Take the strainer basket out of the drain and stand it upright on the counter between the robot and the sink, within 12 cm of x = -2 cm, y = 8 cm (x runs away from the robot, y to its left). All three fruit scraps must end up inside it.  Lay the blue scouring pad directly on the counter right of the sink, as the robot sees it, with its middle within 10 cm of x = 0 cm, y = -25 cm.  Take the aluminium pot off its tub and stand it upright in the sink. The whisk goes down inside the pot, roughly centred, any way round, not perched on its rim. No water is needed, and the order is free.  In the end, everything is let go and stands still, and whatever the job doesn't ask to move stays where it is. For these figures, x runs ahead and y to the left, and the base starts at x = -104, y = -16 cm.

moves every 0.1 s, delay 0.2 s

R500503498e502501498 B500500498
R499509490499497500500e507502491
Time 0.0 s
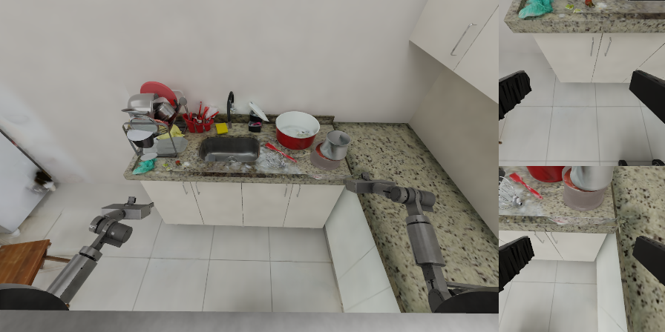C548 R626705415500568573600499501096e631667277 L368723392499570571600502499096e364669257 E500547

R499516480498493499500e513502483
R500523471498490498500e519503475
R500528463498488499500e524502468
R501530455497487499500e528499463
R503530448497486498500e532496459
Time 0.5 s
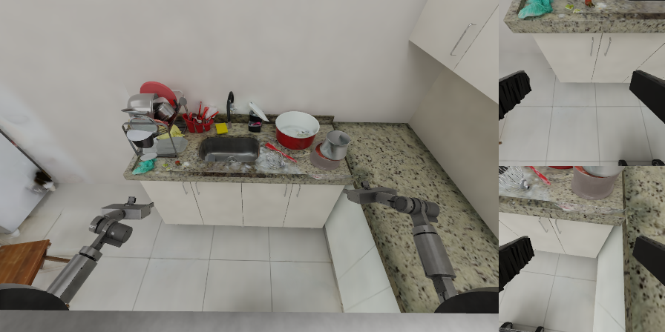C548 R625714402490570571599498516096e639667267 L368723392499570571600502499096e364669257 E500547

R506528443497486499500e535492456
R509526439497486499500e537488455
R511522438498486499500e538483455
R513517439498487500500e538479457
R515513440498489500500e536476460
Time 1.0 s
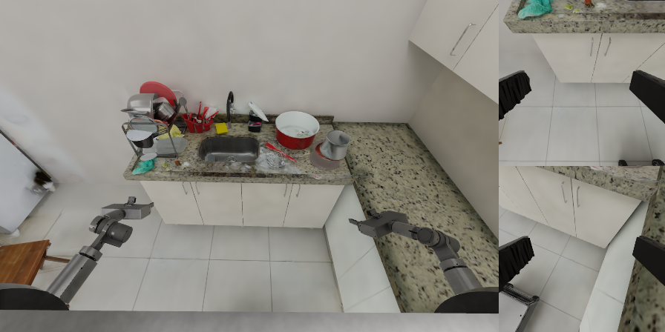C548 R627728372472573563590498543096e657661245 L368723392499570571600502499096e364669257 E500547

R516509444499490500500e534474464
R517506449499491500500e531473469
R517504455498493500500e527474475
R516502462498495500500e524475479
R514500470499496499500e519479484
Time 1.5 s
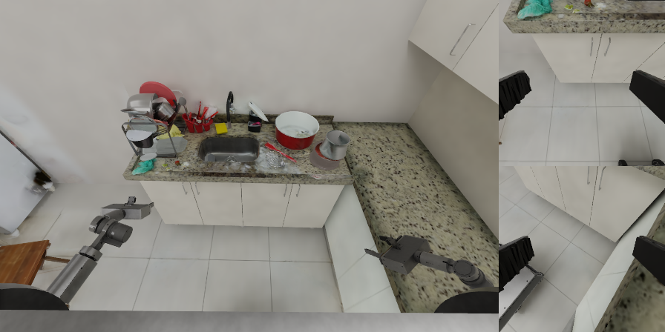C548 R635731343461574555581500558096e674649226 L368723392499570571600502499096e364669257 E500547

R510500478500497499500e513484489
R505500487e508491494
R502501495e503497498
hold
hold
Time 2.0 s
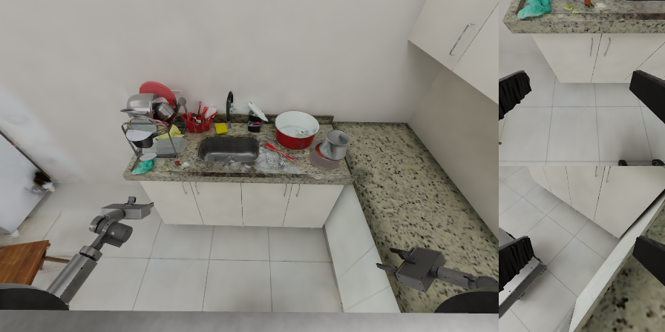C548 R640731333459574553579499562096e682641220 L368723392499570571600502499096e364669257 E500547

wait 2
L508505497499500499500e503501499
L529518487495500498500e510501498
L555531473490500497500e519501496
L577537460487501497500e527501494
L592538449486500497500e534500492
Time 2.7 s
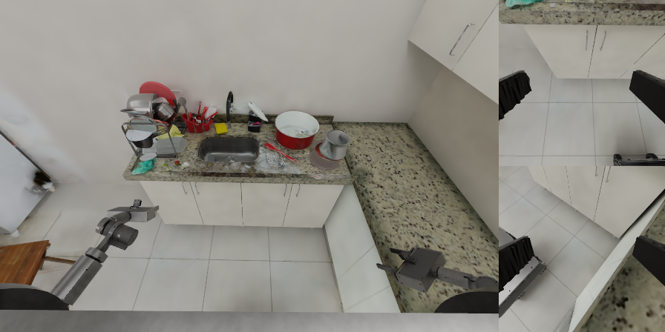C548 R640731333459574553579499562096e682641220 L381731386501576565600499499096e370669256 E500547

L599532442487499498500e539499490
L599521438489500500500e541497489
L595510438491499501500e542495489
L586500443495498502500e540493489
L575491451498498502500e536492489
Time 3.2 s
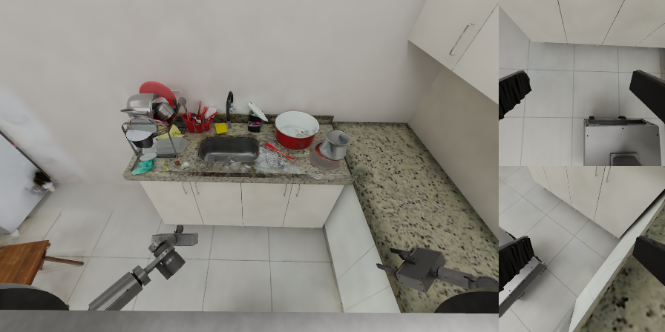C548 R640731333459574553579499562096e682641220 L433745354501589546600498502096e389668251 E500547

L561486460e530492491
L544486472501499500500e522493492
L525491484e513496496
L509497494e505499499
hold
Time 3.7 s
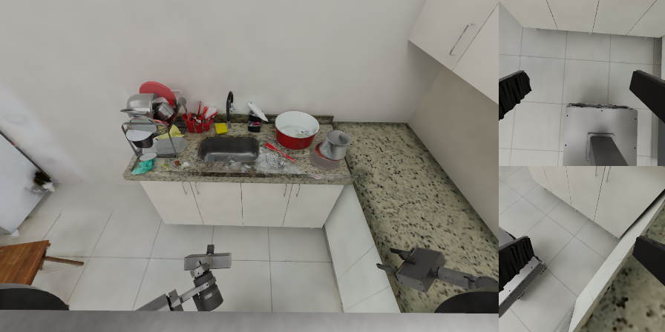C548 R640731333459574553579499562096e682641220 L462739335498589545600500505096e403665247 E500547

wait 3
B505502500
B509505500
B513507500
B517509500
B518510500
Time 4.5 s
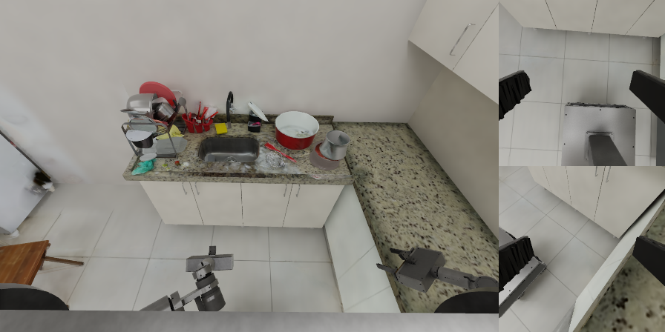C548 R640731334459574553579499562096e681641221 L462739336498589545600500505096e403664247 E500547

B519511500
B519511500
B519511500
B519511500
B519511500
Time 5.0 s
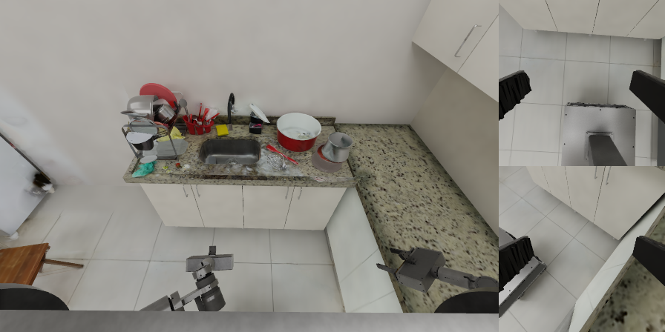C547 R641731335459574553579499561096e682640222 L463739338498589545600500505096e404664250 E500547

B519511500
B519511500
B518511500
B518511500
B518511500
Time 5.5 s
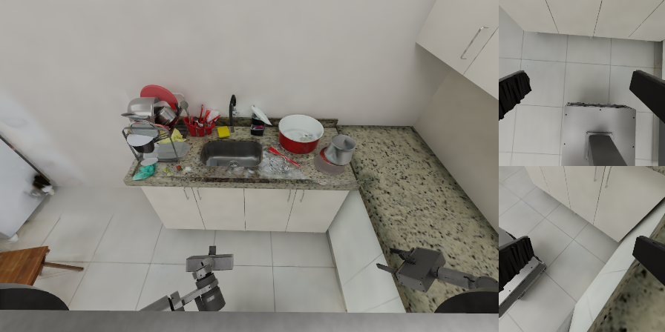C548 R637731332459574553579499561096e679640219 L459739335498589545600500505096e401664246 E500547

B519511500
B519511500
B519511500
B519511500
B519511500
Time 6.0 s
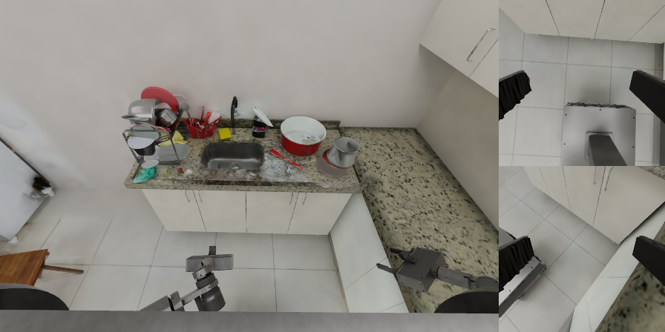C547 R644734336459574553579499561096e684644223 L466742340498589545600500504096e407668251 E500547

B519511500
B519510500
B519510500
B519511501
B518511500
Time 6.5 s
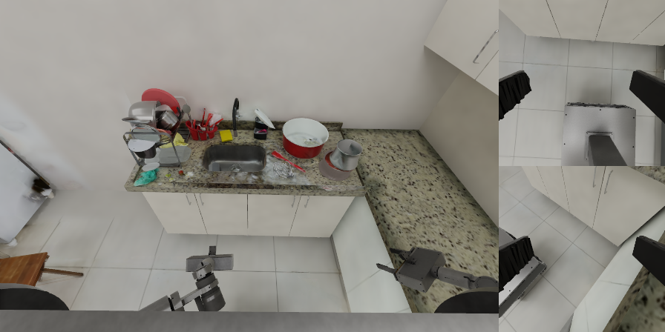C546 R643728340459574553579499561096e684638226 L465736342498589545600500505096e406662254 E500547

B518511500
B518511500
B519511500
B519511500
B519511500
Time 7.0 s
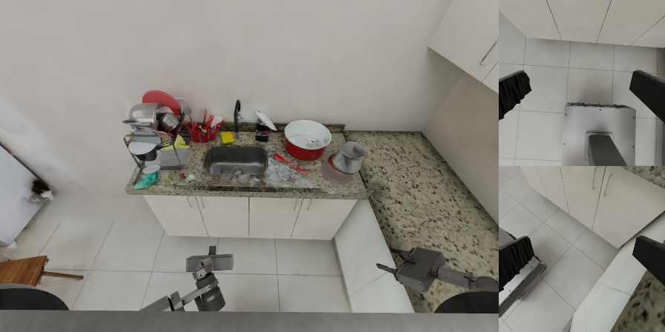C547 R639731337459574553579499561096e681641224 L461739340498589545600500505096e403664251 E500547

B519511500
B519511500
B519511500
B519511500
B519511500
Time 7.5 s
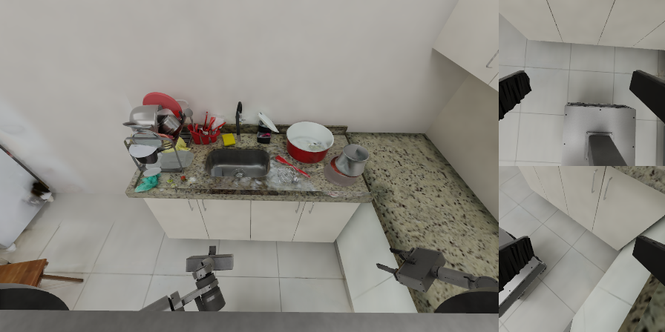C547 R643735338459574553579499561096e685644225 L465743340498589545600500505096e407668252 E500547

B519511500
B519511500
B518510500
B518510500
B518511500
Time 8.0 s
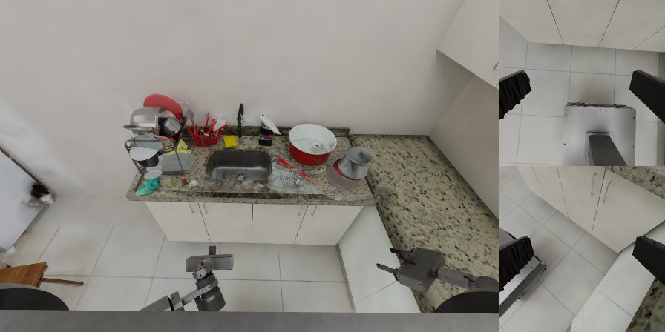C548 R642731330460574553579499561096e682640217 L464739334498589545600500504096e405664245 E500547

B519511500
B519511500
B519511500
B519511500
B519511500
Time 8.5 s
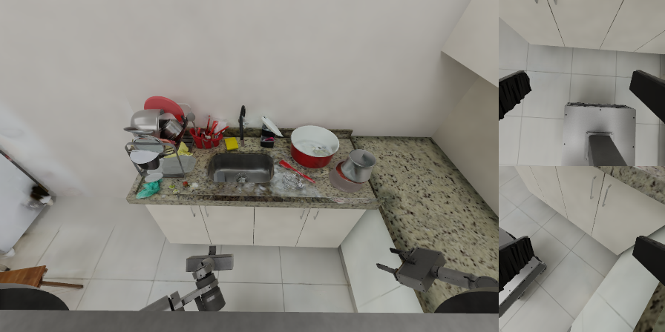C548 R641733333459574553578499562096e683642220 L463741333498589545600500506096e406666244 E500547

B519511500
B519511500
B519511500
B519511500
B519511500
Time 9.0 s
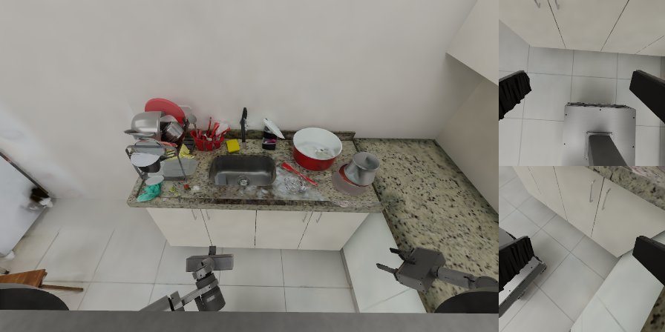C547 R645734334459574553579499562096e687643221 L467742336498589545600500505096e409667247 E500547

B519511500
B519511500
B519511500
B519511500
B518511500
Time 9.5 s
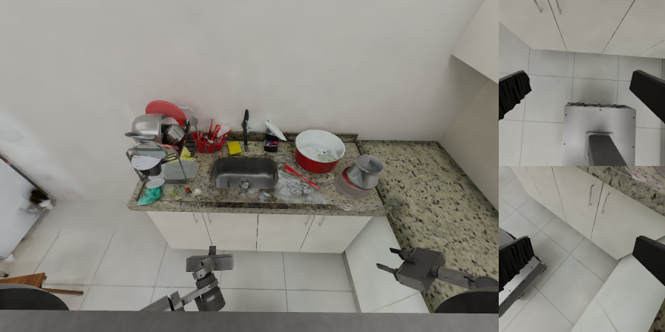C547 R645733337459574553579499562096e686642224 L467740339498589545600500505096e409666250 E500547

B518511500
B518510500
B519510500
B519510500
B519511500
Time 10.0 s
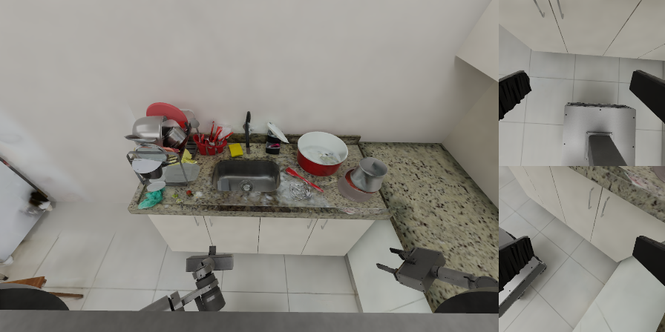C547 R641732332460574554580499561096e681641218 L463740336499589545600500504096e403665248 E500547

B519511500
B519511500
B519511500
B519511500
B519511500
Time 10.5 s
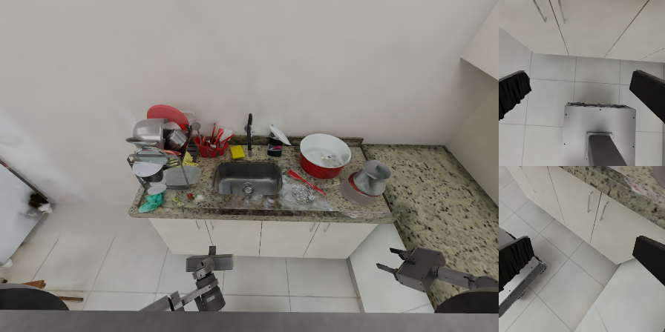C547 R641732337459574553578499562096e684641224 L463739338498589545600500506096e406665248 E500547

B519511500
B519511500
B519511500
B519511500
B518511500
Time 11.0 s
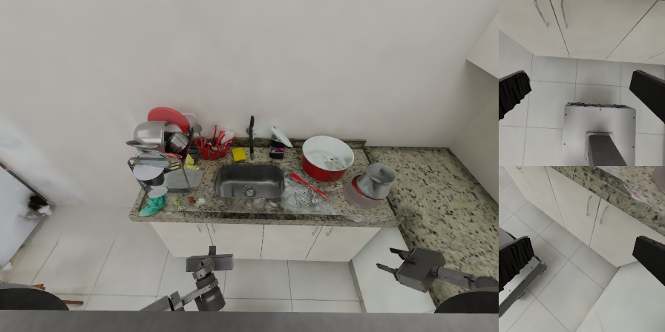C547 R637734336459574553579499561096e678643222 L459742339498589545600500505096e400667250 E500547

B518511500
B518511500
B519511500
B519511500
B519511500
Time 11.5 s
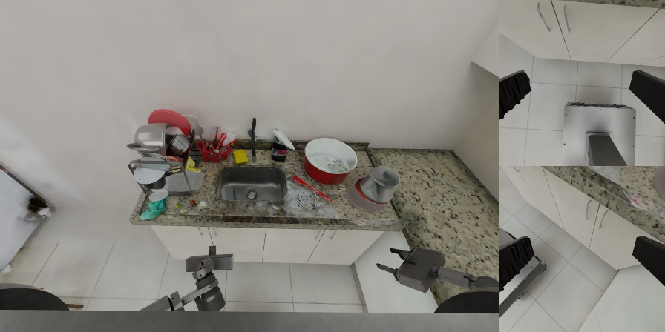C548 R644733333459574553579499562096e685643220 L466741336498589545600500505096e408666247 E500547

B519511500
B519511500
B519511500
B519511500
B519511500
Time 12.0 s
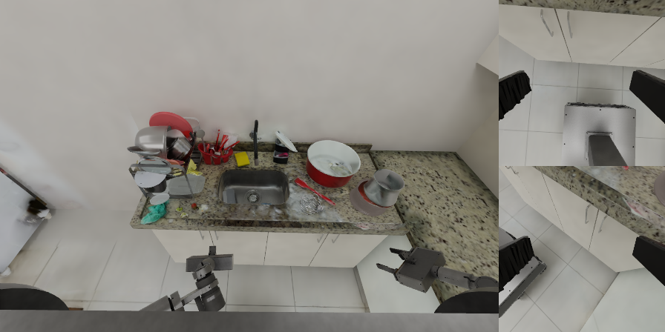C548 R640734332460574553579499561096e681643218 L462742335498589545600500504096e403667247 E500547

B519511500
B519511500
B519510500
B519510500
B518510500
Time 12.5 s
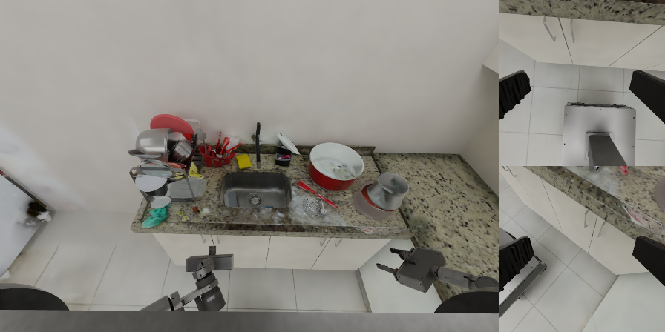C547 R641730335459574553579499561096e682640222 L463738338498589545600500505096e404664249 E500547

B518511500
B518511500
B519511500
B519511500
B519511500
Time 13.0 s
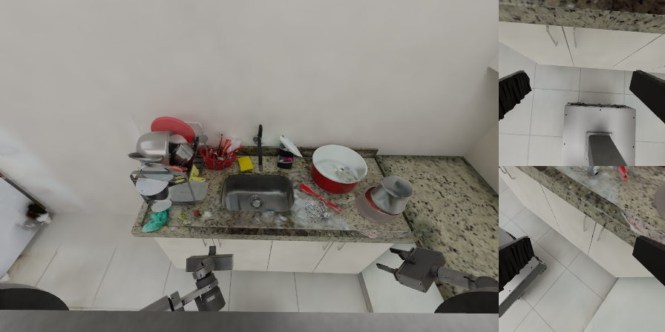C547 R641732336459574553579499562096e683641223 L463739338498589545600500505096e405665249 E500547

B519511500
B519511500
B519511500
B519511500
B519511500
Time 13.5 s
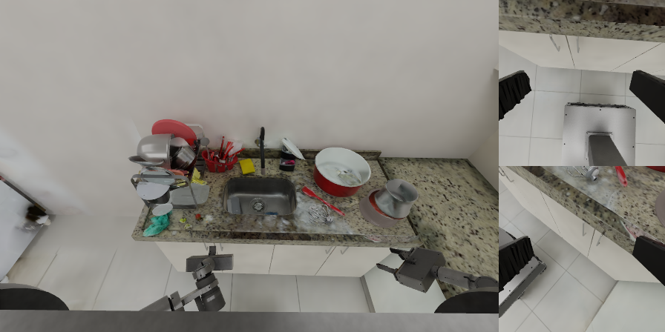C548 R641733332460574553579499561096e681643219 L463741336498589545600500504096e404667248 E500547

B519511500
B519511500
B519511500
B518511500
B518511500
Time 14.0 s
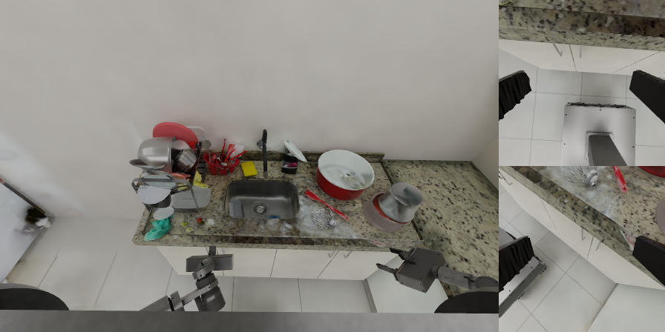C547 R638733333460574553579499561096e679642219 L460741336498589545600500504096e402666248 E500547

B518511500
B519511500
B519511500
B519511500
B519511500
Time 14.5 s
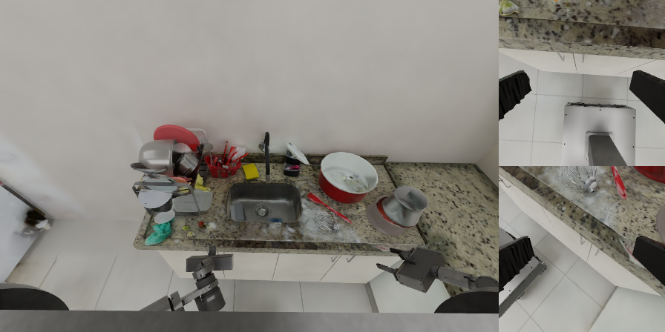C547 R642732333459574553579499561096e682641220 L464740337498589545600500504096e405665249 E500547

B519511500
B519511500
B519510500
B519510500
B519510500
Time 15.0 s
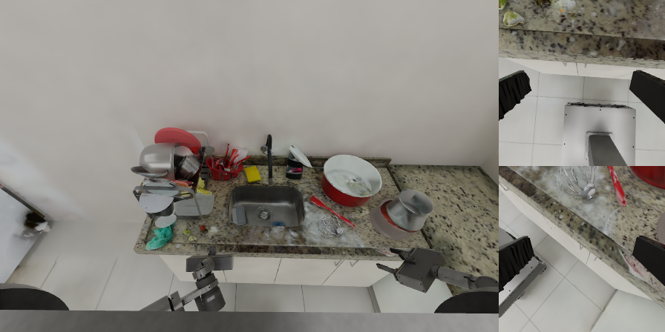C548 R640733333460574554580499561096e680642219 L462741337499589545600500504096e403666249 E500547

B519511500
B519511500
B519511500
B519511500
B518511500
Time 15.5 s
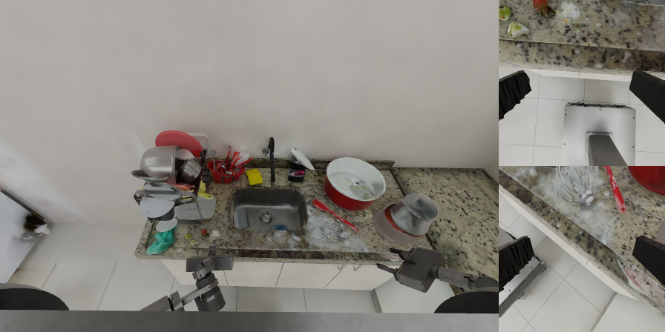C547 R640731333460574553579499561096e681640220 L462739337498589545600500504096e404664249 E500547

B518511500
B518511500
B519511500
B519511500
B519511500
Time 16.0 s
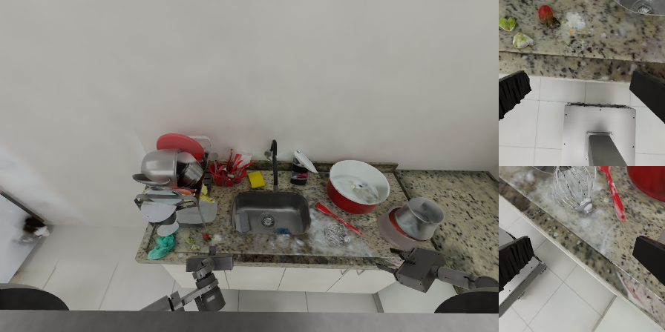C547 R639735332460574553579499561096e680644219 L461742336498589545600500504096e403668248 E500547

B519511500
B519511500
B519511500
B519511500
B519511500
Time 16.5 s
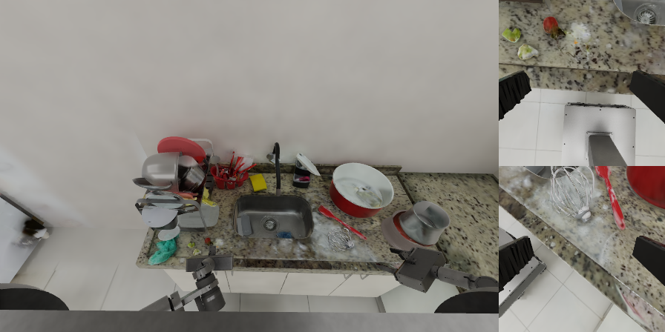C547 R639737337459574553579499561096e680646223 L461745340498589545600500505096e403670252 E500547

B519511500
B519511500
B519511500
B518511500
B518511500
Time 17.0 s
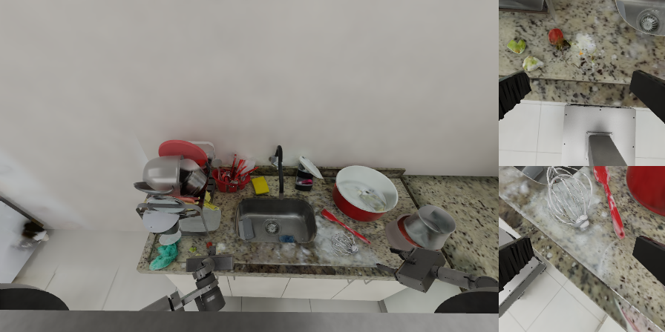C547 R641731334459574553579499561096e682640221 L463739337498589545600500504096e404664249 E500547

B518511500
B519510500
B519510500
B519511500
B519511500
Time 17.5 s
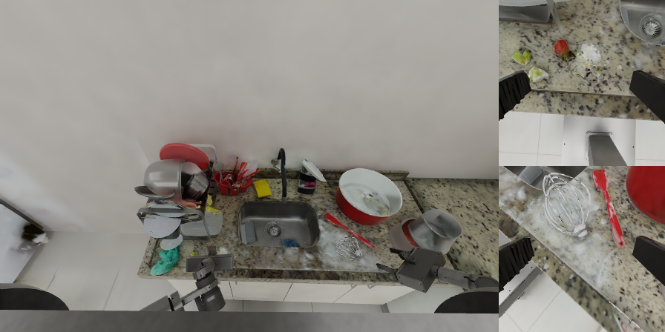C548 R641733337459574553579499561096e682643224 L463741340498589545600500504096e404667252 E500547

B519511500
B519511501
B519511500
B519511500
B519511500
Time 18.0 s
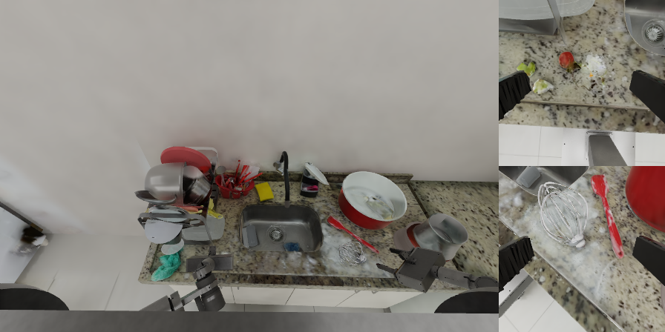C547 R639733334459574553579499561096e680642221 L461741337498589545600500504096e402666249 E500547

B514508500
B510506500
B506504500
hold
hold
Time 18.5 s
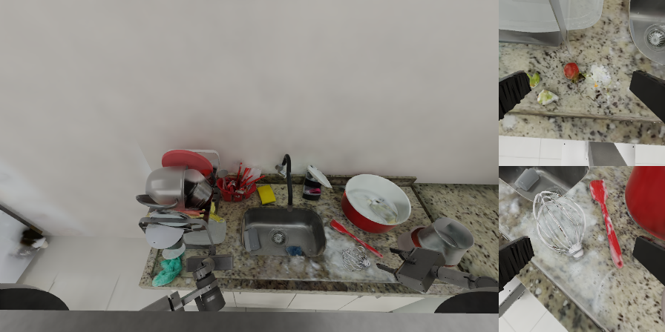C548 R643733330459574553579499561096e684643217 L465741334498589545600500504096e407666245 E500547

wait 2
R500504500499498499500e501502504
R501516500498492497500e499508513
R503527500497485495500e496514523
R504532501497481494500e494518531
R504532501497478495500e494518536
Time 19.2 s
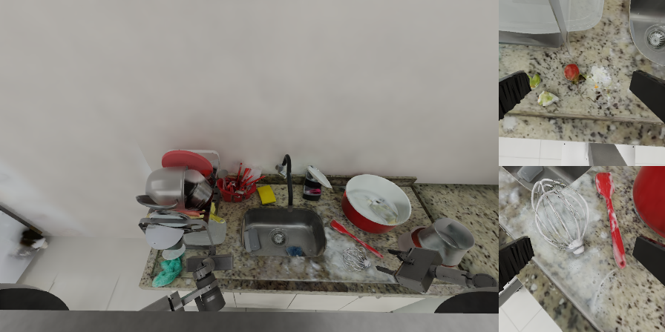C547 R644740329456578545570498571096e684645223 L466741334498589545600500504096e407666246 E500547

R504528501497478497500e494516538
R503520502498481499500e494513535
R502512502499485500500e495509528
R501506503499491500500e497505518
R500502502e499502507
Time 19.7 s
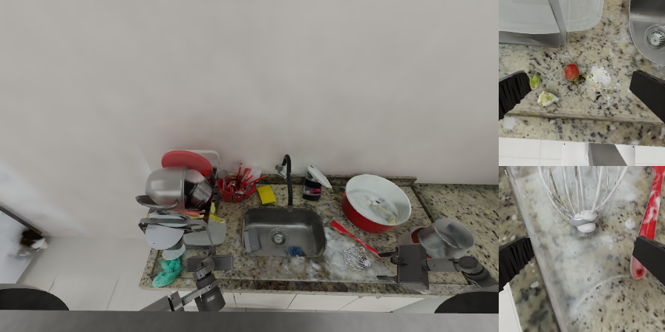C547 R646753329447582522538500593096e681652239 L466741334498589545600500504096e407666245 E500547

hold
hold
hold
hold
R499502501501500500488
R497505501501500500488
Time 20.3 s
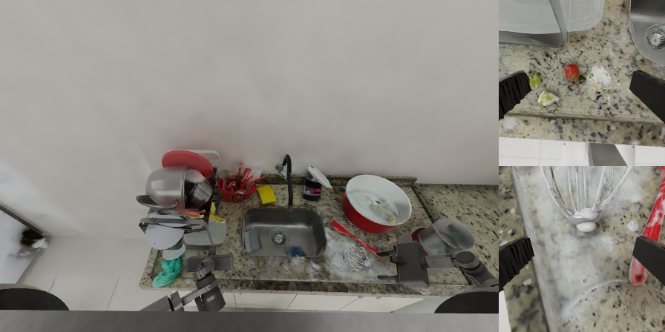C547 R646754329447582520535500594096e680654243 L466741334498589545600500504096e407666245 E500547

R495507501500500501477
R494509502500500501479
R494509503500500500475
R494509503500500500480
R494509503500500500487
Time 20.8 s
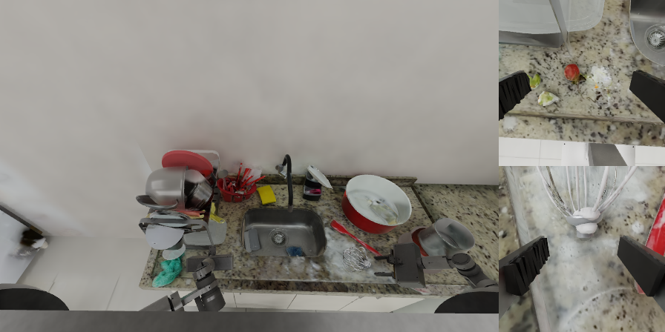C547 R644758330446582520535500594051e678656245 L466741334498589545600500504096e407666245 E500547

R493509503500500500490
R493508502
R494508502
R496506502
R497504501
